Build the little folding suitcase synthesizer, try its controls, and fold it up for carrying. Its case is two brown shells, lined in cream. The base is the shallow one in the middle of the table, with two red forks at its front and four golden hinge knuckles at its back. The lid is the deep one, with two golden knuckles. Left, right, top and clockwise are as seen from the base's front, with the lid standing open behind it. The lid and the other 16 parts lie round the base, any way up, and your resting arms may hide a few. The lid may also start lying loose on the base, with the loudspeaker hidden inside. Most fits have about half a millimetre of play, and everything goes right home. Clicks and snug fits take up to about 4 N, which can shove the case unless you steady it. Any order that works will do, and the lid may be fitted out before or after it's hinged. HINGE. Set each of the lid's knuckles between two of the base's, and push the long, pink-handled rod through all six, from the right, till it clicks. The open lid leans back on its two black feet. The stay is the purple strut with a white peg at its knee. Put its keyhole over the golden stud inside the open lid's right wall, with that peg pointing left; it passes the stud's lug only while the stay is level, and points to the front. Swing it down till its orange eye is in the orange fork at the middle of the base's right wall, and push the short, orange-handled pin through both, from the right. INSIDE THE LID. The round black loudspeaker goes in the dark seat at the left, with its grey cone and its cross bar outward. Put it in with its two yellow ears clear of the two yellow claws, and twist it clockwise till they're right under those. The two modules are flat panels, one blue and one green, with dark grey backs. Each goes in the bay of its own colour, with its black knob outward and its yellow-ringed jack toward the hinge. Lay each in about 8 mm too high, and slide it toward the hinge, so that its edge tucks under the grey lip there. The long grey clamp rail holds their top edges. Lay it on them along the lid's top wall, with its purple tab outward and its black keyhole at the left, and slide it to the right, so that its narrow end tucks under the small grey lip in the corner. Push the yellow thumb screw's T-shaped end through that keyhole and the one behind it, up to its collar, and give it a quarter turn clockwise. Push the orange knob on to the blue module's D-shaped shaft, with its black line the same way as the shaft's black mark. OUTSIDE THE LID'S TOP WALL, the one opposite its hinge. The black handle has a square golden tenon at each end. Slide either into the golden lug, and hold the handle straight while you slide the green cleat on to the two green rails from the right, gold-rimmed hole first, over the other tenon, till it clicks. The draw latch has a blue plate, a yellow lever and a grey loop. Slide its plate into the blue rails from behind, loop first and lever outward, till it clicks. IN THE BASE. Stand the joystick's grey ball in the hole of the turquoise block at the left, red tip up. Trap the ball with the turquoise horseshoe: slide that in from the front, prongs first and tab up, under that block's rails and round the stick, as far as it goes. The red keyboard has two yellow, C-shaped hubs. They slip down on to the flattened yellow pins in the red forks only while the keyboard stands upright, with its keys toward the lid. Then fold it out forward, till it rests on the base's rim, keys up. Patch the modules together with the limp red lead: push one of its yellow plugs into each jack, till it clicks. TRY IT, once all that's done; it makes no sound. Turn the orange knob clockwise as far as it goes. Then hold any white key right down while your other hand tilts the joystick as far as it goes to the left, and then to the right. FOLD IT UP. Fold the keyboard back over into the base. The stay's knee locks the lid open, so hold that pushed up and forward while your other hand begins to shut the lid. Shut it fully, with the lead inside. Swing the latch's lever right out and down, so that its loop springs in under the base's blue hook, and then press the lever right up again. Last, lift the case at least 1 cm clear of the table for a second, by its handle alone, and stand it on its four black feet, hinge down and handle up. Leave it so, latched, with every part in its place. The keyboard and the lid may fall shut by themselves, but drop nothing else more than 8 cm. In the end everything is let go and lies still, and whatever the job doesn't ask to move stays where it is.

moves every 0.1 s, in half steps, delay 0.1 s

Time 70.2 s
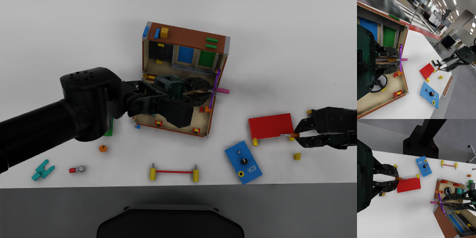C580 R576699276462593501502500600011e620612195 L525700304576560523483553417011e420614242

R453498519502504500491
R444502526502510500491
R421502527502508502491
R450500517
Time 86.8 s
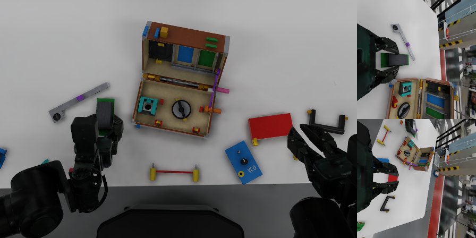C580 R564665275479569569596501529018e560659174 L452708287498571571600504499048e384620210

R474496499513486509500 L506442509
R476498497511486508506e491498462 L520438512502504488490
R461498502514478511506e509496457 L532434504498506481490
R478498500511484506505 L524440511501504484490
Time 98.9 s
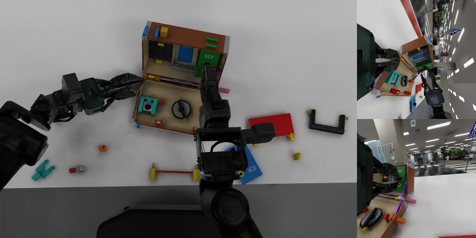C580 R519687317492537592492592462016e557659178 L479704312587532538540500408000e406634220

R502512511 L494524489
R502512511e535494531 L494524489
R501508506e535494527 L492524488
L492524488
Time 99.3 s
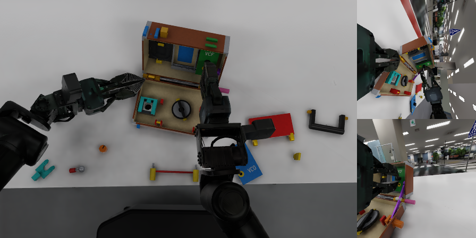C580 R520688320492537592492592462016e559659181 L479704312587532538540500408000e406634220

R495504497 L492524488
R501506496 L492524488
R501506496 L494524489
R500504498 L494524489
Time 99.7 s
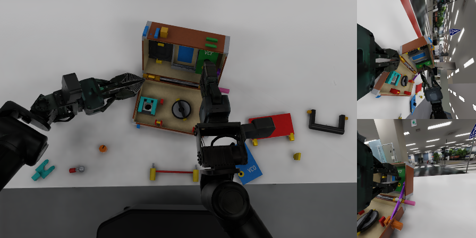C580 R520688319492538592493592462016e561658182 L479704312587532538540500408000e406634220

L492524488
L492524488
L492524488
L492524488
R501502506500502502490 L494524489
R502504513 L494524489
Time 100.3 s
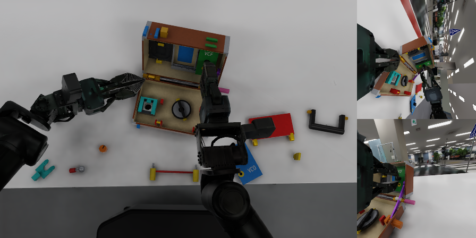C580 R520688319492538592493592461016e561658183 L479704312587532538540500408000e406634220

R502506513e517494526 L492524488
R504506513e525492529 L492524488
R501504515498498498490 L492524488
R500504512 L492524488
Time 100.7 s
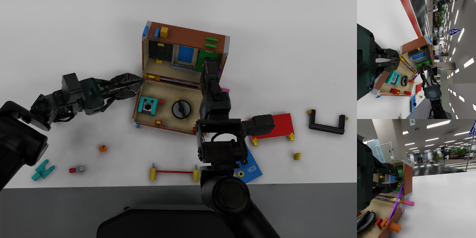C580 R520689322492539592491592461016e563657187 L479704312587532538540500408000e406634220

R503502507 L494524489
R502504502e508498510 L494524489
Re507498507 L492524488
L492524488
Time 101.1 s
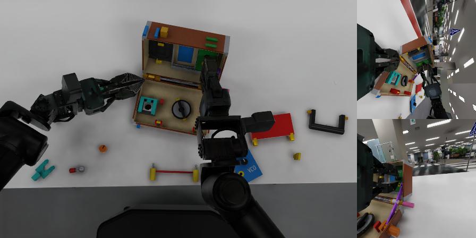C580 R520689323492539592492591460016e564657189 L479704312587532538540500408000e406634220

L492524488
L492524488
L492524488
L494524489
R504504499 L494524489
R506506499 L492524488
R505510497 L492524488
R503514495498502500490e516494511 L492524488
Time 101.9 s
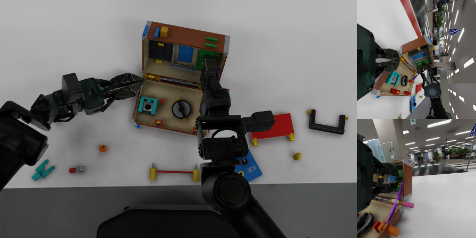C580 R520690323491538592492592461016e565657189 L479704312587532538540500408000e406634220

R501516496e518494514 L492524488
R498512500 L492524488
R498510498 L492524488
R498510498500500500490 L492524488
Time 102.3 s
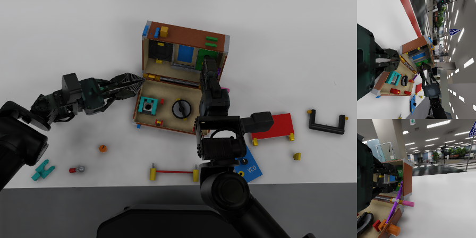C580 R520690323492538592492592461016e566656191 L479704312587532538540500408000e406634220

R503508496 L492524488
R507508497500500500490e519494508 L492524488
R505508497e522494511 L492524488
R505506497500500498490 L492524488
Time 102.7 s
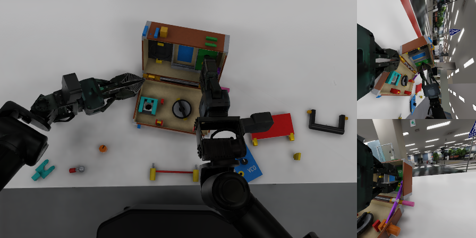C580 R520690323492537593491592462016e568655192 L479704312587532538540500408000e406634220

R502506498 L492524488
R500506500 L492524488
R500506500500500498490 L492524488
R500506500 L492524488
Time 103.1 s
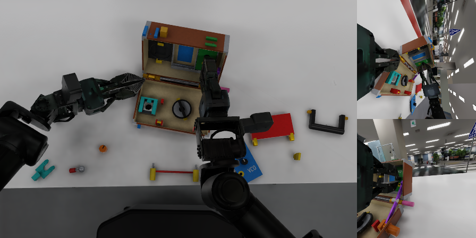C580 R520690323492536593492593463016e569655193 L479704312587532538540500408000e406634220

R504506499502500498490e513494509 L492524488
R507506497e517494507 L492524488
R503506496498498500490 L492524488
R501506496495496503490 L492524488
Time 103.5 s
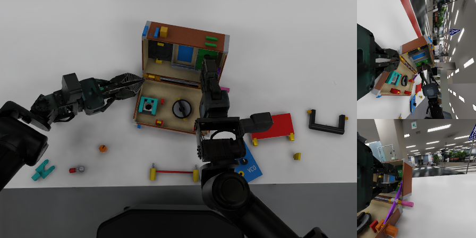C580 R520690324492535593493593464016e571654194 L479704312587532538540500408000e406634220

R503508496495496503490 L492524488
R503508495 L492524488
R501508494494504499490 L492524488
R501510494495510497490 L492524488
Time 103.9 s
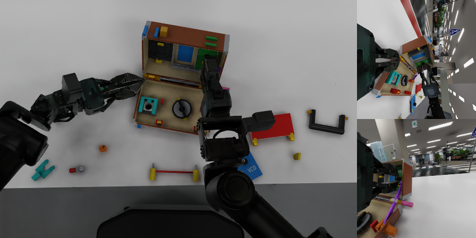C580 R520690324490536593492593463016e572654194 L479704312587532538540500408000e406634220

R501510494496508497490 L492524488
R501512494e500496510 L492524488
R501510496e515494509 L492524488
R501510496498496502490 L492524488
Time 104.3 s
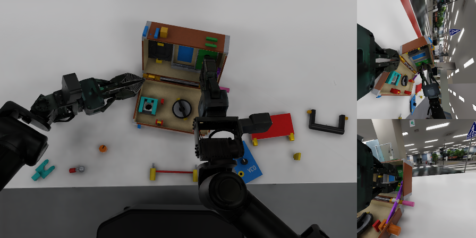C580 R520690323494537593492592463016e570654195 L479704312587532538540500408000e406634220

R501508494 L492524488
R503508495 L492524488
R501508494 L492524488
R503506496 L492524488
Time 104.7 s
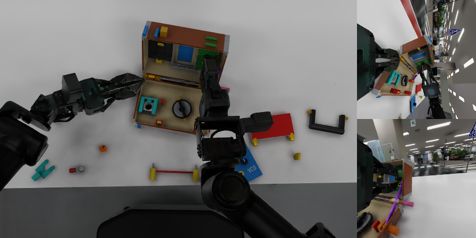C580 R520690323492537593492592462016e572653196 L479704312587532538540500408000e406634220

R503506496 L492524488
R502504498 L492524488
R500500500 L492524488
L492524488
L492524488
L492524488
L492524488
L492524488
L492524488
L492524488
L492524488
L492524488
L492524488
L492524488
R500498500 L492524488
R500494502498496500490 L492524488
R500496502 L492524488
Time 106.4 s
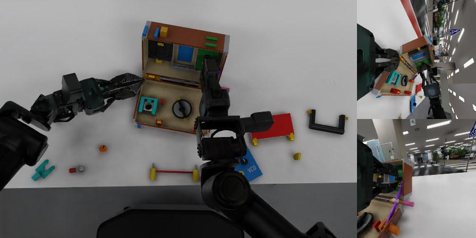C580 R520690323492538592492592461016e572653196 L479704312587532538540500408000e406634220

R502494502 L492524488
R502494502 L492524488
R500494502 L492524488
R500494502 L492524488
R502494502 L492524488
R500494502 L492524488
R500494502 L492524488
R502498500 L492524488
R502502498 L492524488
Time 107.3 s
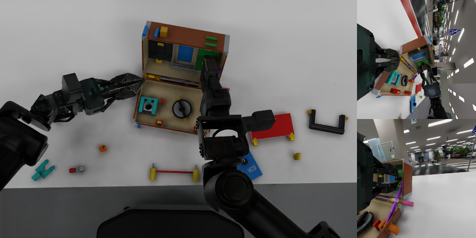C580 R520690323490539591492591460016e573653196 L479704312587532538540500408000e406634220

R503508496 L492524488
R503512496498500500490 L492524488
R498514498 L492524488
R496512499 L492524488
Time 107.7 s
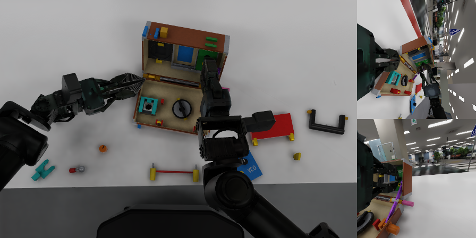C580 R520690323490539592492592461016e573653196 L479704312587532538540500408000e406634220

R496512499500500500490 L492524488
R498510498 L492524488
R501510496 L492524488
R505506497500500500490 L492524488
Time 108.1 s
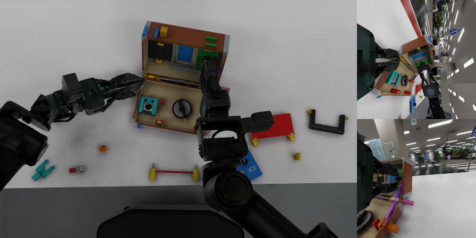C580 R520691323490538592493592461016e573653196 L479704312587532538540500408000e406634220

R504506499 L492524488
R504506499502500500490 L492524488
R500506500 L492524488
R498508502500502498490e500496510 L492524488
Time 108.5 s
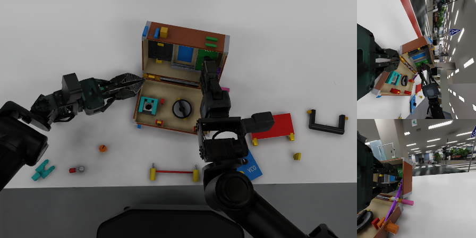C580 R520691323490537592492592463016e573653196 L479704312587532538540500408000e406634220

R498508502e502496513 L492524488
R498506502502500498490 L492524488
R502504500 L492524488
R506506499 L492524488
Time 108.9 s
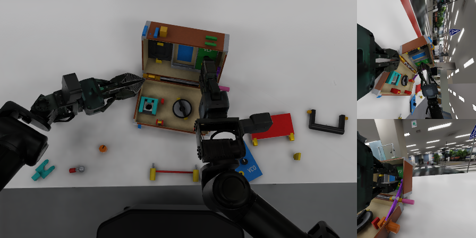C580 R520692323491535593493593464016e573653196 L479704312587532538540500408000e406634220

R506506499 L492524488
R506506499502500498490 L492524488
R502506500 L492524488
R498508500 L492524488
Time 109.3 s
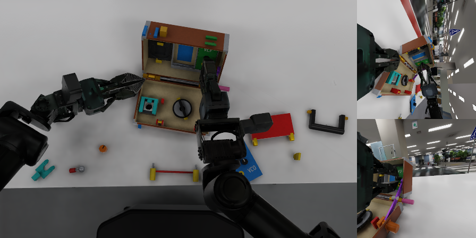C580 R520691323491534594493594465016e574653196 L479704312587532538540500408000e406634220

R500508500498498500490 L492524488
R502510498496496501490 L492524488
R503510496493496503490 L492524488
R503508496493498503490 L492524488
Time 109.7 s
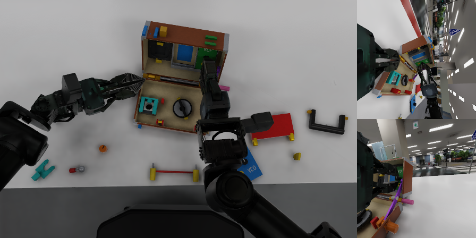C580 R520692323489535593493593464016e574653196 L479704312587532538540500408000e406634220

R503508496494504499490 L492524488
R501510496495510497490 L492524488
R499510496496508497490 L492524488
R499510496 L492524488
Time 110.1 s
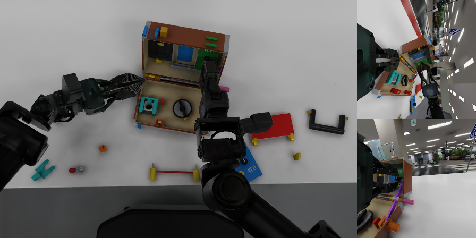C580 R520692323492537592493592462016e573653197 L479704312587532538540500408000e406634220

R501510496500498500490 L492524488
R501510496500496502490 L492524488
R501510496e515494505 L492524488
R500508498e509494508 L492524488
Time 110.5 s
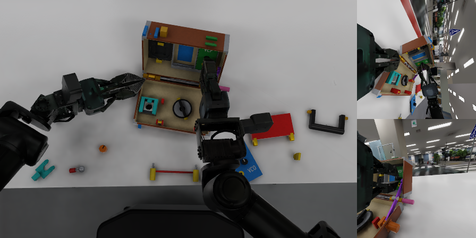C580 R520692323491536593492593463016e573653197 L479704312587532538540500408000e406634220

R500508498 L492524488
R500508498 L492524488
R500508498 L492524488
R500508498 L492524488
R500500500500500500490 L492524488
L492524488
L492524488
L492524488
L492524488
L492524488
L492524488
L492524488
L492524488
L492524488
L492524488
L492524488
R500500500500500500514 L492524488
R500500500500500500511 L492524488
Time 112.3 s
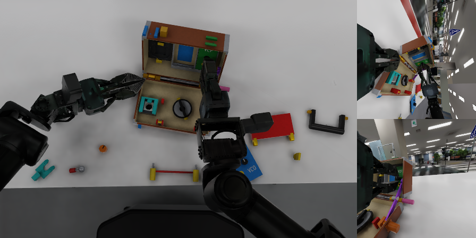C580 R520692323491537593492593463016e574652198 L479704312587532538540500408000e406634220

R500500500500500500509 L492524488
L492524488
L492524488
L492524488
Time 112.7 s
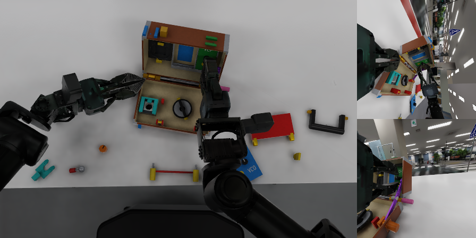C580 R520692323491537593492592463025e575652197 L479704312587532538540500408000e406634220

L492524488
R502488472 L492524488
R505478444 L492524488
R499484451 L492524488
R501492462502484490500 L492524488
R510494461506472481500 L492524488
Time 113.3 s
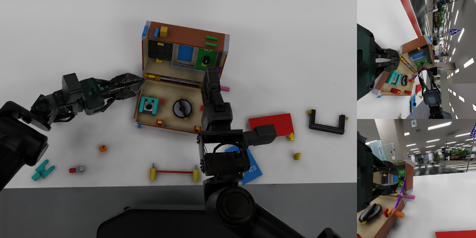C580 R521689315489537592494593463025e580652193 L479704312587532538540500408000e406634220

R518500463506470479500 L492524488
R510500469506470479500 L492524488
R511500474506470479500 L492524488
R513498474506468479500 L492524488
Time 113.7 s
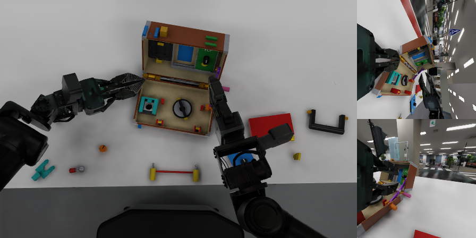C580 R523690308475536590516593467025e594645190 L479704312587532538540500408000e406634220

R513498476507468477500 L492524488
R513498476509470477500e549460491 L492524488
R511498476506470479500e544460492 L492524488
R515500474506470479500 L492524488
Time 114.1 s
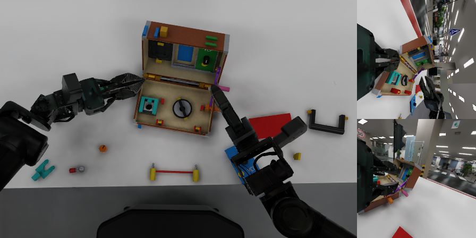C580 R525691301459538583540589479025e607635189 L479704312587532538540500408000e406634220

R516496479508468479500 L492524488
R515500476506468479500 L492524488
R519500477507470477500 L492524488
R517500477507470477500 L492524488
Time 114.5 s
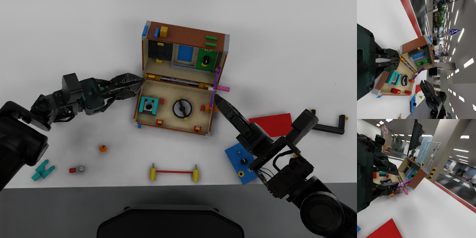C580 R528690297448541575554584493025e613627189 L479704312587532538540500408000e406634220

R515500476506470479500 L492524488
R516500479506470479500 L492524488
R516502479507470477500 L492524488
R516500479507470477500 L492524488
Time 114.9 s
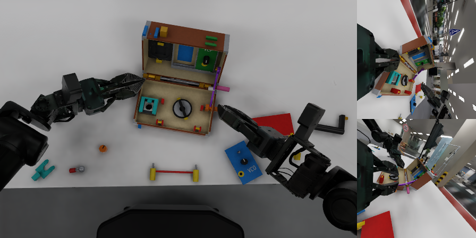C580 R531691290438548562568572512025e618618191 L479704312587532538540500408000e406634220

R514500478506470479505 L492524488
R516500479506470479505 L492524488
R516500479506470479500 L492524488
R516498479506470479500 L492524488
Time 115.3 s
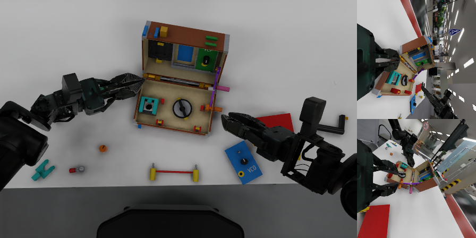C580 R533692285433556550574560532029e621613193 L479704312587532538540500408000e406634220

R516498479506470479500 L492524488
R514498478508470479500 L492524488
R512498478508470479500 L492524488
R511498476506470481500 L492524488
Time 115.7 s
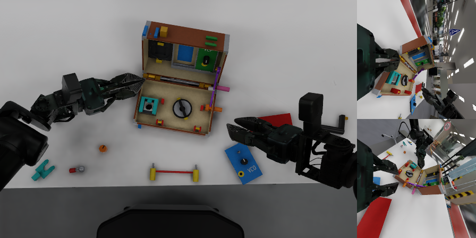C580 R537693280433563539574548548030e622609194 L479704312587532538540500408000e406634220

R511498478506470481500 L492524488
R511498476506470479500 L492524488
R509498475506468479500 L492524488
R509498475506468479500e498498508 L492524488
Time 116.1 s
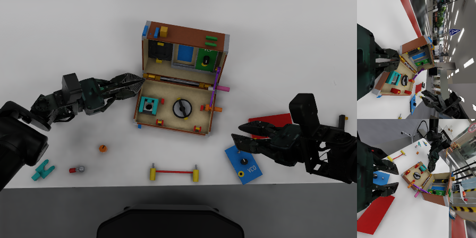C580 R540694275437573527567534566030e622607196 L479704312587532538540500408000e406634220

R509498477506468481500e497500505 L492524488
R503496476505468483500 L492524488
R505498474506470481500 L492524488
R505498474508468479500 L492524488
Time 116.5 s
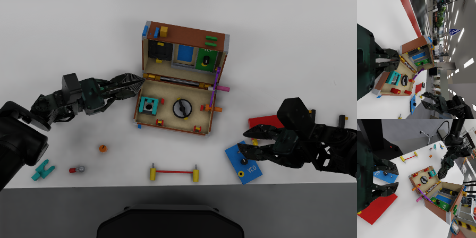C580 R544695269445582515553520582030e621605198 L479704312587532538540500408000e406634220

R505498473506468481500 L492524488
R503498472506468481500 L492524488
R505500473506468481500 L492524488
R504500470506468481500 L492524488
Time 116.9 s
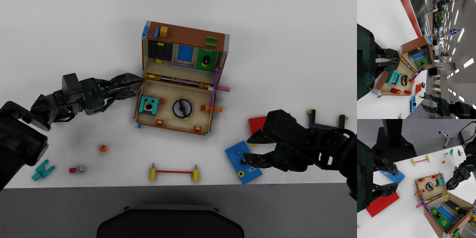C580 R546695265455589509538510592030e621604200 L479704312587532538540500408000e406634220

R500500482502480488500 L492524488
R497498483502482490500 L492524488
R505500485505480487500 L492524488
R500500482502480488500 L492524488
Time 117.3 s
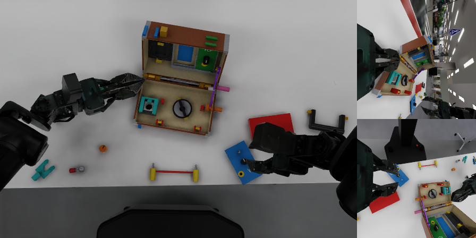C580 R549696261465593505522503598030e621603202 L479704312587532538540500408000e406634220

R496500487501488494500 L492524488
R498498489501490494500 L492524488
R502500488502486492500 L492524488
R501500486504482491500 L492524488
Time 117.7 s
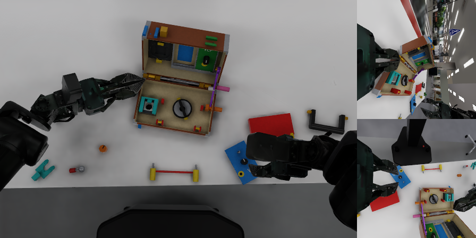C580 R550696259470595503513501599030e620603203 L479704312587532538540500408000e406634220

R501500484504482491500 L492524488
R498498487501490496500 L492524488
R497498493 L492524488
L492524488
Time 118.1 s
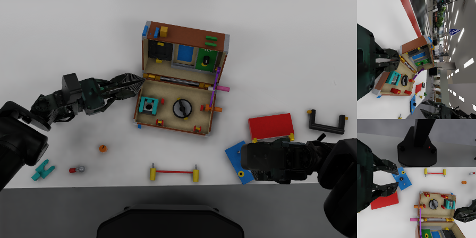C580 R550696257474597502506499600030e620603203 L479704312587532538540500408000e406634220

L492524488
L492524488
L492524488
L492524488
L492524488
L492524488
R494518501 L492524488
R491532502 L492524488
R492536500 L492524488
R494530501498500498500 L492524488
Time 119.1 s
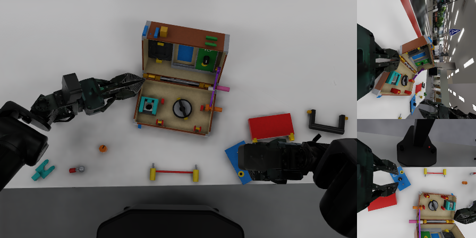C580 R549699257474596502505499600030e619604204 L479704312587532538540500408000e406634220

R494522501 L492524488
R496518499 L492524488
R498518500 L492524488
R498518502 L492524488
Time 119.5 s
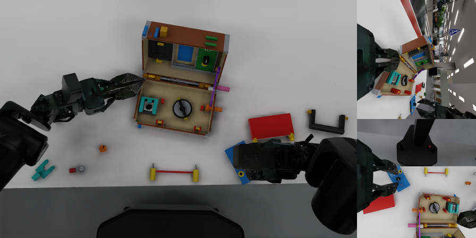C580 R548704257474597502505499600030e618606206 L479704312587532538540500408000e406634220

R496518501 L492524488
R496518501 L492524488
R498512500500500500471 L492524488
R500506500500500500471 L492524488
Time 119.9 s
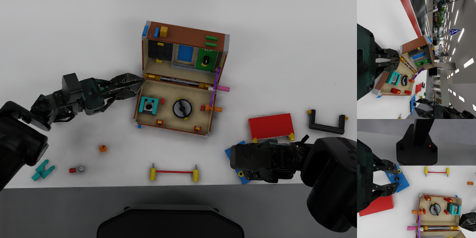C580 R547706257474597502505499600025e617608206 L479704312587532538540500408000e406634220

R502502500500500498480 L492524488
R502502500500500498484 L492524488
R502504500500500500484 L492524488
R500502500500500500484 L492524488
